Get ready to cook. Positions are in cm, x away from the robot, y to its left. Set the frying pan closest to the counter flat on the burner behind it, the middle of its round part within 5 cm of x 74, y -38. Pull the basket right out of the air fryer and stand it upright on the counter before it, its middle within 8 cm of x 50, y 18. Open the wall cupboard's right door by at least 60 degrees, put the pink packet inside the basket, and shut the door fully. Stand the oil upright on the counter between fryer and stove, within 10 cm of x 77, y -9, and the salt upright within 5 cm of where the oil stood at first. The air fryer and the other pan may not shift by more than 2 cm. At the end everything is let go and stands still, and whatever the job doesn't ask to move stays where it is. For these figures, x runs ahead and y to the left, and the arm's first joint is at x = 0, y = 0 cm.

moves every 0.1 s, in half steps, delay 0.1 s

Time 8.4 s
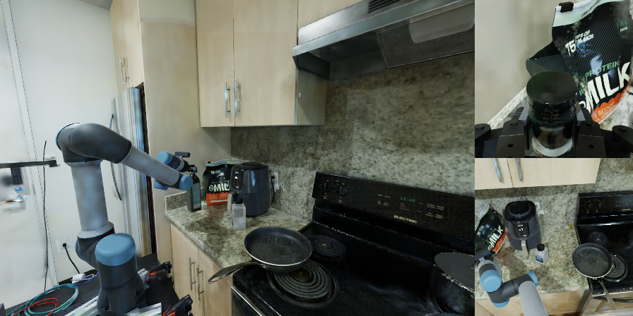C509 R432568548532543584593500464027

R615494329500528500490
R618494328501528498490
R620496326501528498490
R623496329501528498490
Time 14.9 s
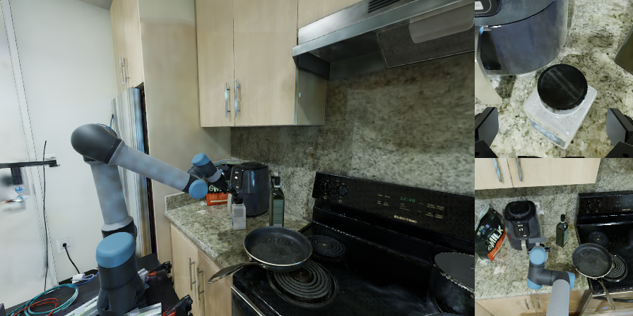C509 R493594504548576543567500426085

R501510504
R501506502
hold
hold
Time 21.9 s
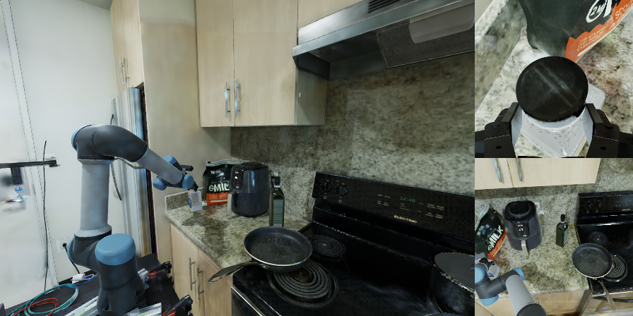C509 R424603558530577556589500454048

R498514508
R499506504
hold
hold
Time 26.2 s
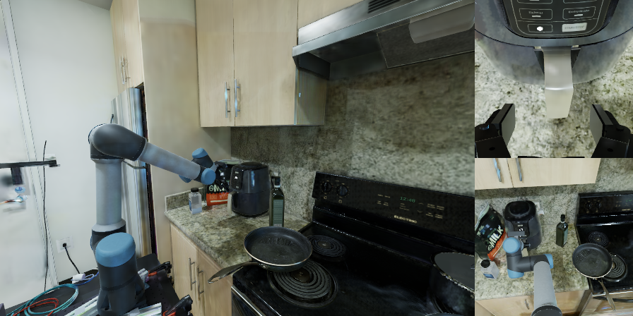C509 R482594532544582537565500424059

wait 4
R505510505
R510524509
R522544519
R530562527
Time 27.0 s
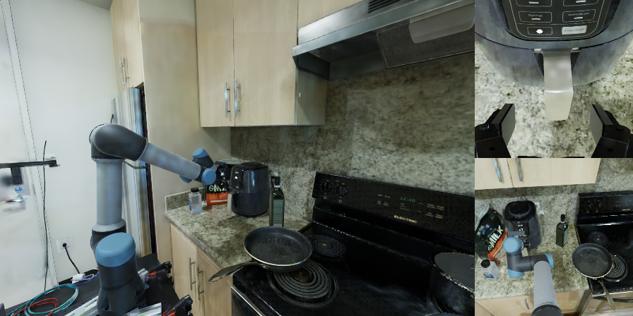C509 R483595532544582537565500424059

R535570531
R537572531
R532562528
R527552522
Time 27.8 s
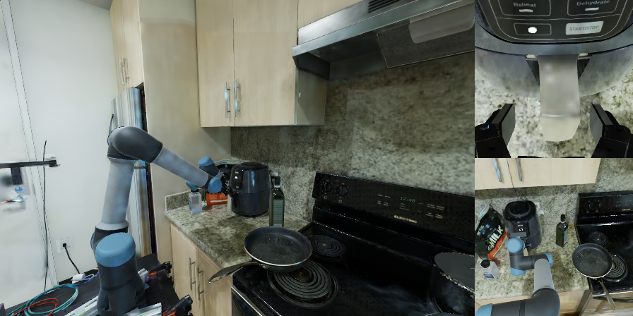C509 R489607538544582537565500424051

R502506501500500500460
R500502500500500500463
R495498496500500500471
R495498496499500502471
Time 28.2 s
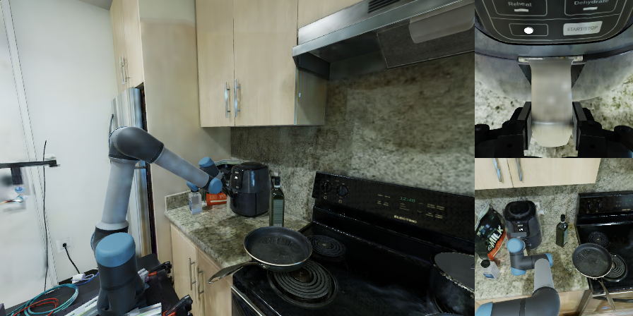C509 R490607538544582537565500424029

R495498496499500502471
R495498496
R495498496
R494498498
R496498499
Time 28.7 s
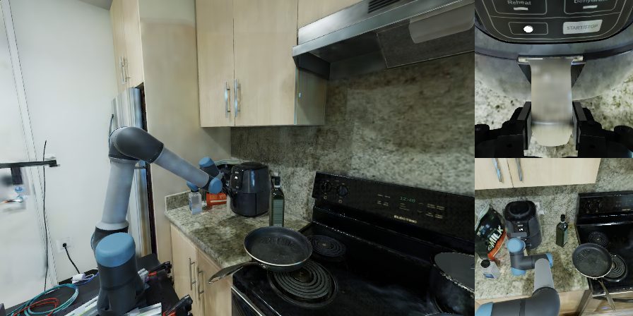C509 R489607537544582537565500424029

R496498499
R498498499
hold
hold
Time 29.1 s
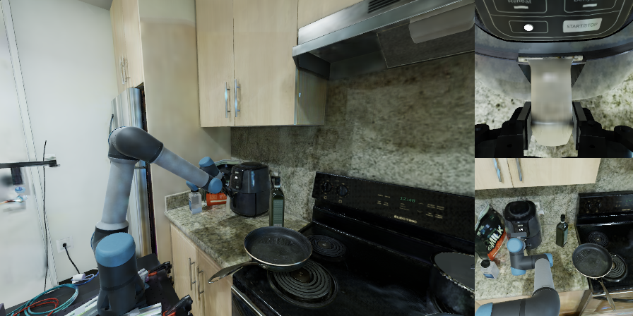C509 R489607537543582537565500424029

hold
R491498493
R485500487
R476500481
R472500475
R455500460
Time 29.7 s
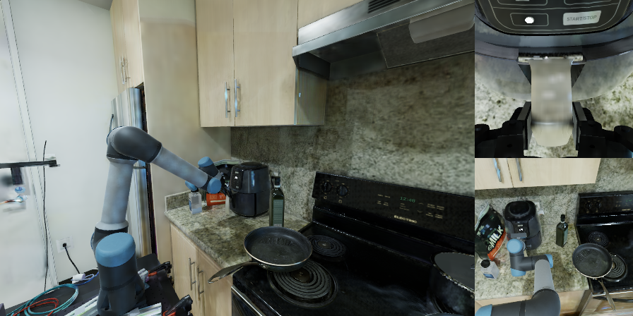C509 R487607535543582537565500424029

R438500447
R420500429
R405500417
R397500410
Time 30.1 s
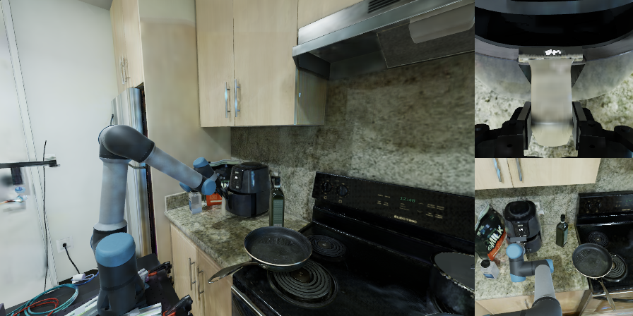C509 R479607529543582537565500424029

R392500405
R393500407
R395502408
R402502414
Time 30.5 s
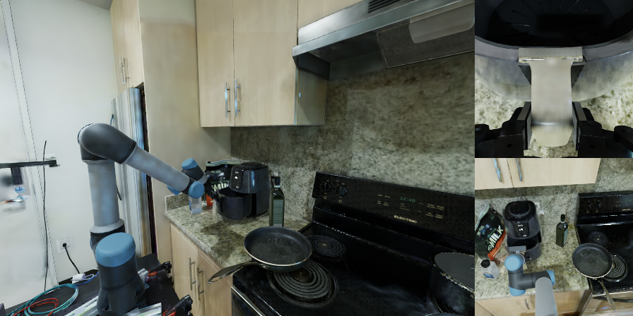C509 R466607518543582537565500424029

R408504420
R416504424501498498490
R419506427
R419506427
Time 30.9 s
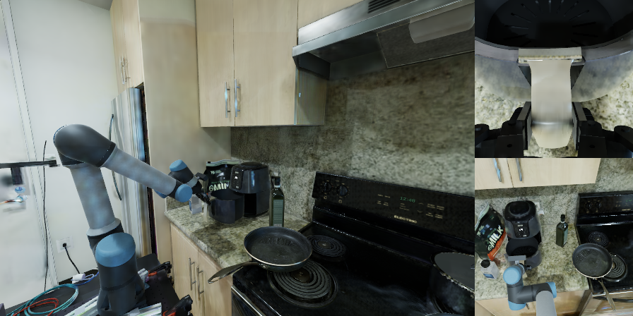C509 R455607508543582537565500424029

R419506427
R424506432
R432506439
R450506457
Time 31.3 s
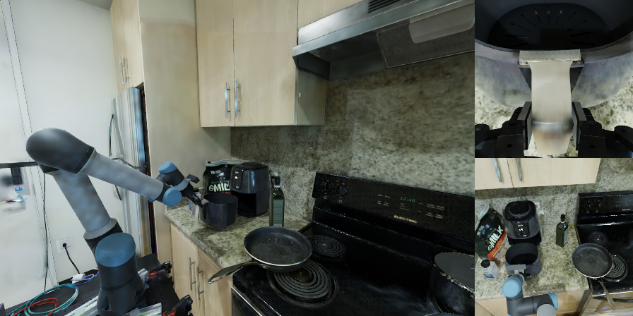C509 R446607500544582538565500424029

R469506470
R484504483
R492504491
R497504495
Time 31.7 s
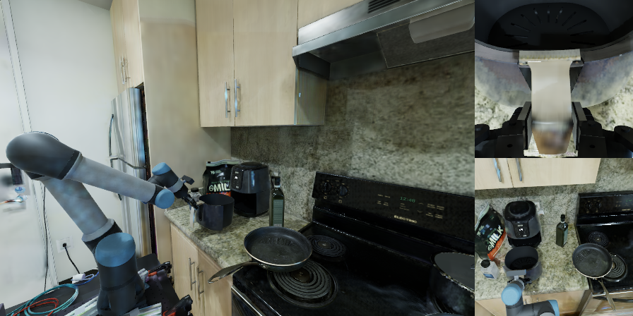C509 R442607497544582538565500424029

R499504498
R499504498
R501504498
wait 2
R500502500499498502526
R500502500499498502526
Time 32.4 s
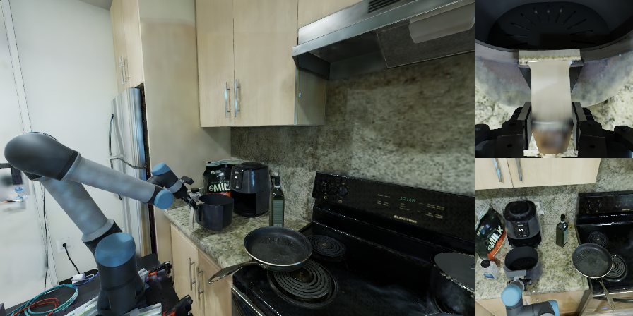C509 R442607496544582538565500424029

R500502500499498502526
R500500500500500500526
R500500500500500500526
R500498500500500500511
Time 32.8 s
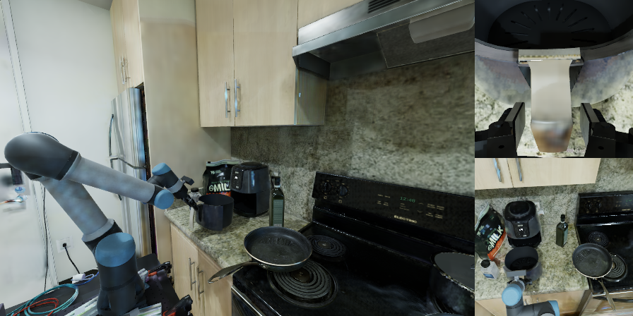C509 R442608496543582538566500425055

R499498502
R499498502
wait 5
R497482497
R492466491
R481428480
R471394471501500496500
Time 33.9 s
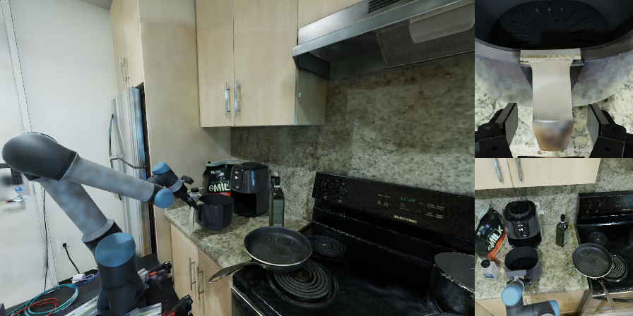C509 R441605496543582538566500425055

R484356477513500485500
R498328485522498473500
R529306502539498457500
R553294517549498445500
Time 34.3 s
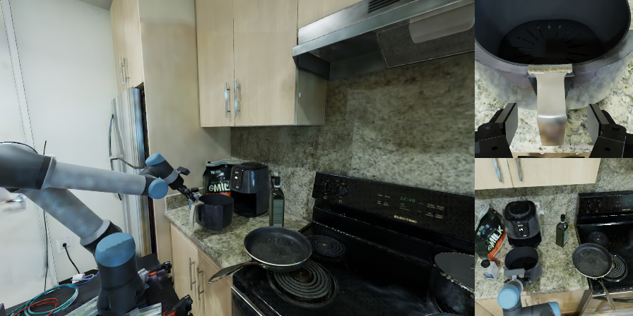C509 R440588493548577542566500425055

R573286527558496435500
R584282534564496429500
R592280535566496427500
R594282535567496425500
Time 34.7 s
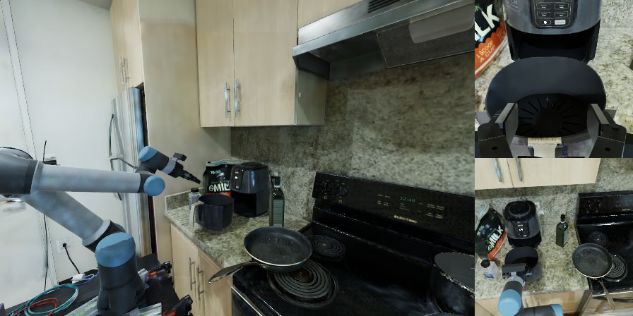C509 R449563497564549559567501426055

R596284534566496427500
R599286532566496427500
R601288531564494429500
R604290530563494431500
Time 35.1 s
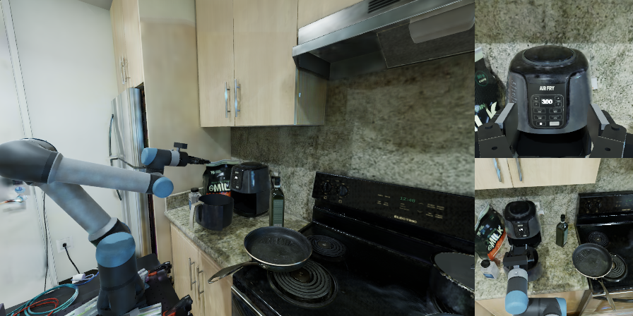C509 R461536502572510568569502427055

R606294528563492431494
R608296529563492433494
R605308526562492436492
R599320524556492441490
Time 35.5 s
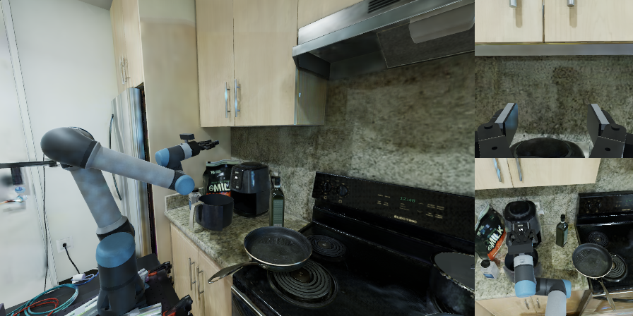C509 R476508506566467567571501430051

R582354519547494453495
R565386514536496462500
R543426510524496476500
R526456505515498485500
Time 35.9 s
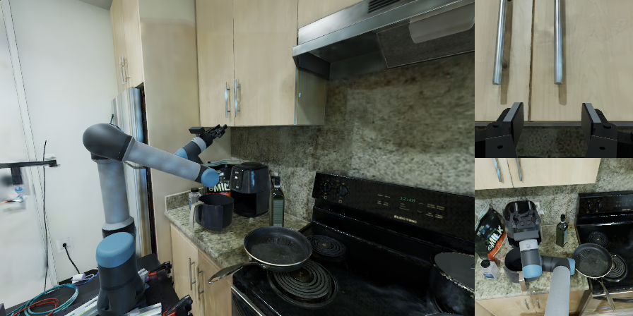C509 R483494509558447562573500432046

R514478502509500492500
R508490500504500495500
R504496499
hold
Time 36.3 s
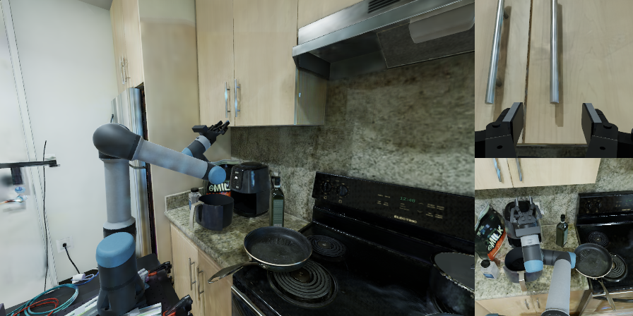C509 R485491509556443560573500432047

hold
hold
hold
hold
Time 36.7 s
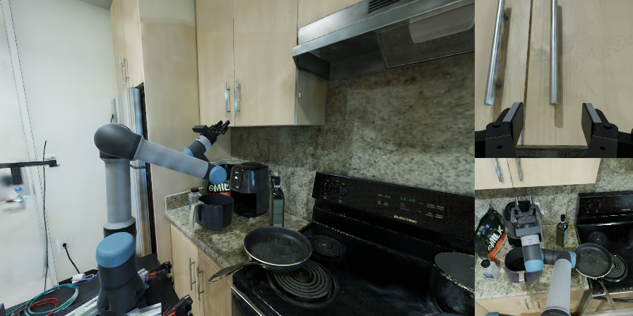C509 R485491509556443560573500432047

hold
R510492509
R517484519
R538464540
R554448559
R564440568
R567436573
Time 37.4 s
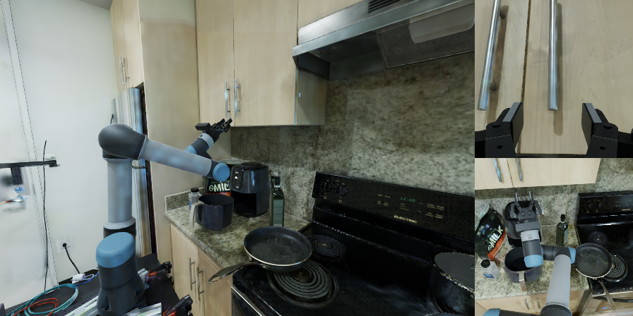C509 R490486514556443560573500432047

R561440569
R557444564
R545454552
R536462541
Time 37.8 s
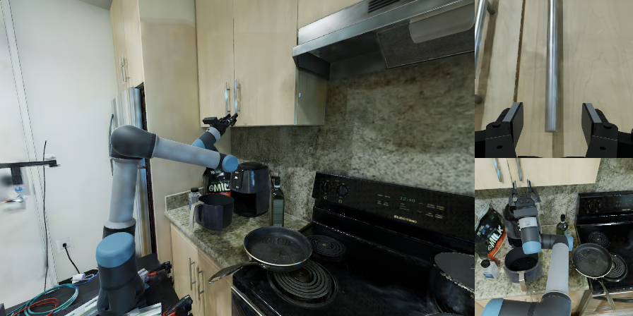C509 R498479522556443560573500432047

R523476529500500500460
R513484518500500500460
R507492510500500500460
R504496507
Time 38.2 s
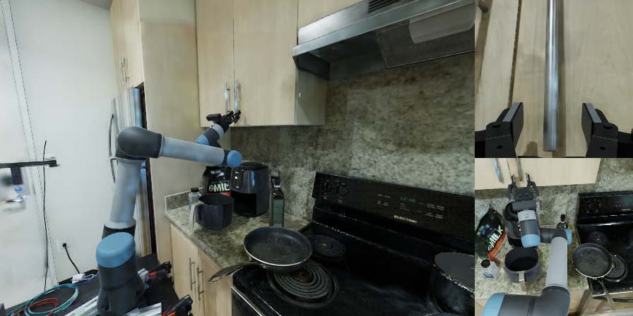C509 R500476525555443560573500432038

R501498504499500502461
R501500502499500502475
R499502502499500502489
R494506498499500502489
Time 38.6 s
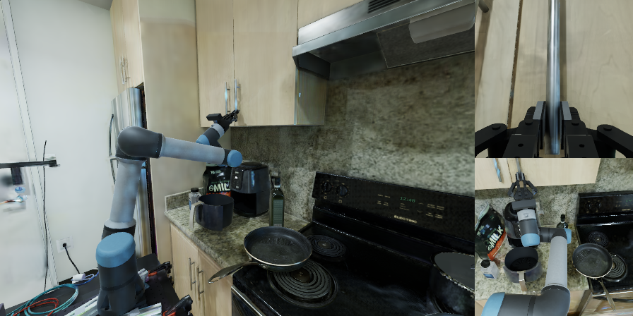C509 R500476525555443560573500432011

R496506499499500502489
R496506499
R496506499
R498506499
R498506499
R498506501
R498506501
R499506502
R499506502
R499506502
R499506502
R499506502
R499506502
R499506502
R499506502
R499506502
R499506502
R499506502
R488506490500496500490
R477506477500492500490
R455506452500486500490
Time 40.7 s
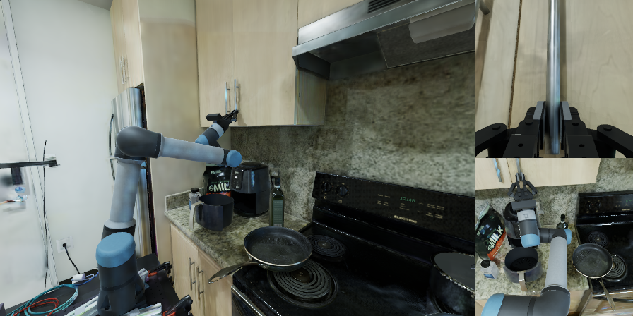C509 R499476524555442560574500432011

R439506431499478502490
R422506403499472502490
R409506381499466502490
R408506362499464502490
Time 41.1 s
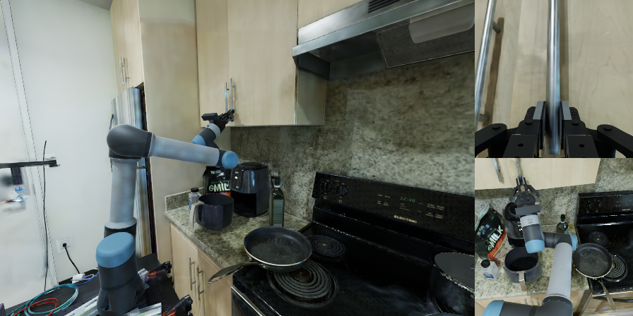C509 R491476515549442565580500440011

R408506347499462502490
R417506339499460502490
R425506333499460502490
R437506334498462501490
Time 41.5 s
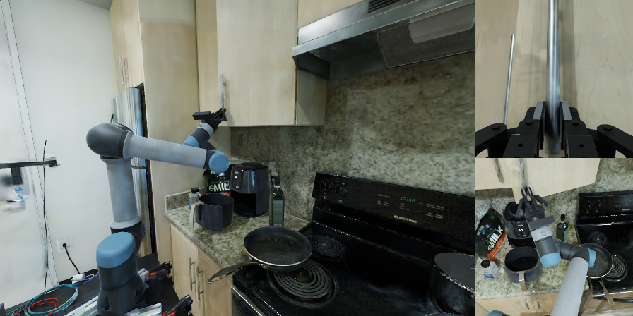C509 R480476494536442573590500456011

R447506337498464501490
R459506343498466501490
R469506348496468499490
R477506346496466499490
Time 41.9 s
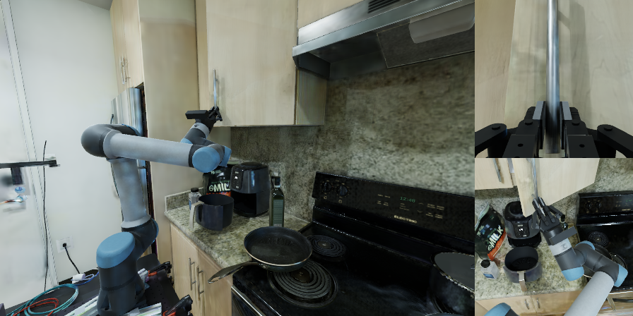C509 R475476477526441577595501468012

R485504340496466499490
R494504330496462499490
R503504322496460499490
R515504317496458499490
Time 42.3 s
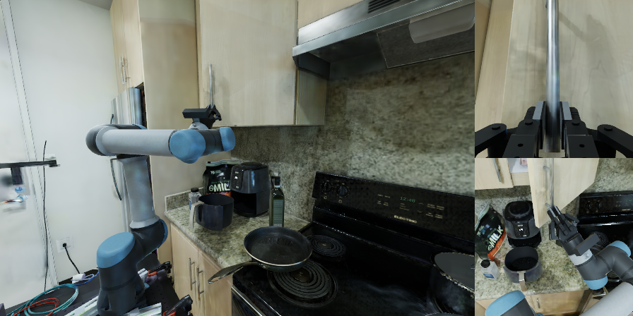C509 R474476458515441579598501482012

R525504316496458499490
R537504317496458499490
R547504320496458499490
R558504327496458499490
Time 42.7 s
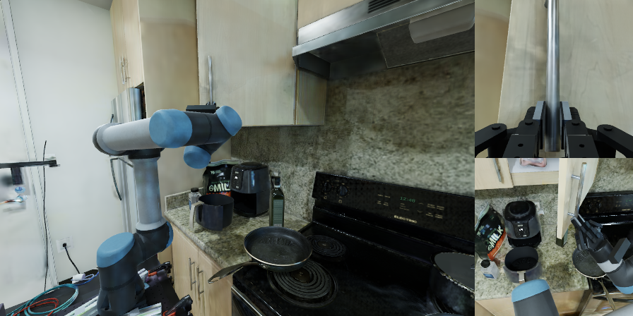C509 R478476436501442581600500499012

R566504336496460499490
R560504363498466499490
R550504390499472498490
R534504424499480498490
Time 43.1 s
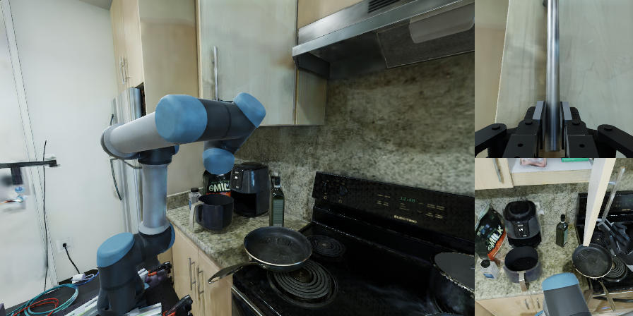C509 R486476418489442581599501514012

R518504453499488498490
R506504473499492498490
R499504483
R495504488
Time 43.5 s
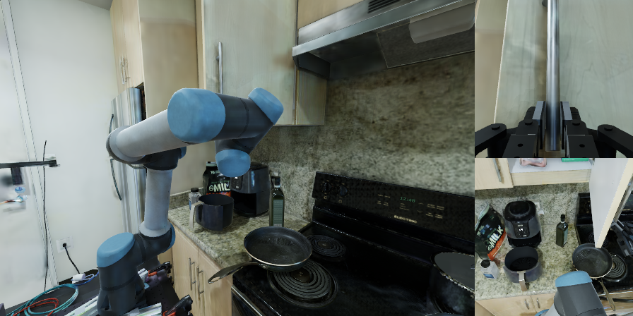C509 R489476413485443581598501519012

R494504490
R494504492
R494504492
R491504493
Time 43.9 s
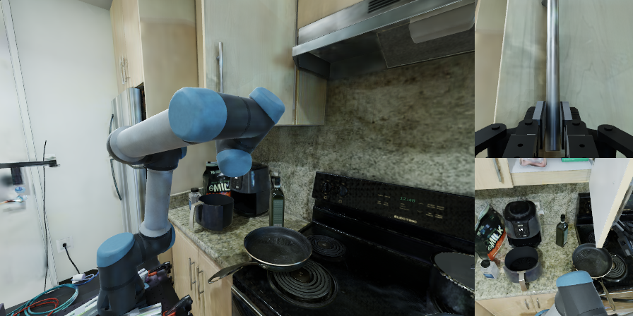C509 R489476413485443581598501519012

R491504493
R491504493
R491504493
R491504493
R491504493
R491504493
R491504493
R491502493
R491502493501500498524
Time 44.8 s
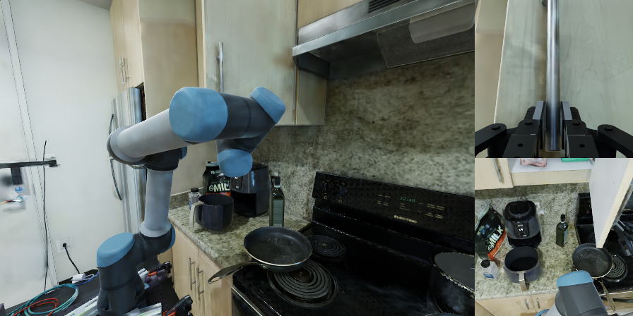C509 R490476412485443581598501519012

R491504493501500498524
R491502495501500498524
R491502495501500498524
R491504495501500498521
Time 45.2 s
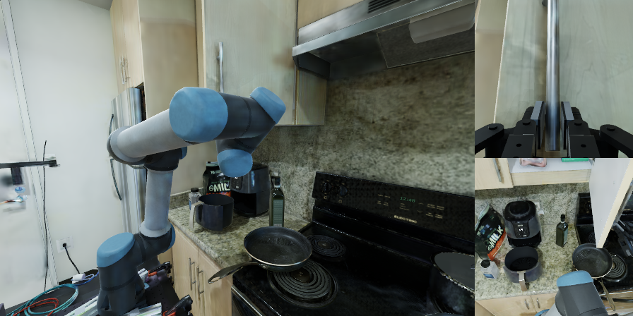C509 R489476412485443580598501519029

R493502496501500498506
R494502498
R496500499
hold
